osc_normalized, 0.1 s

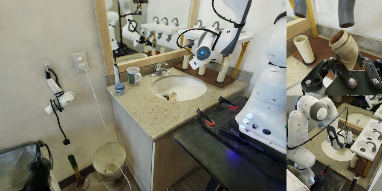R 497 -232 132, 52 -75 -42, -82 -57 -1, 49. Camera -159 633 489, 74 -40 -55, -48 -88 -1

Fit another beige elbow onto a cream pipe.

[-0.002, 0.002, -0.001, 0.003, -0.002, -0.090, 0.80]
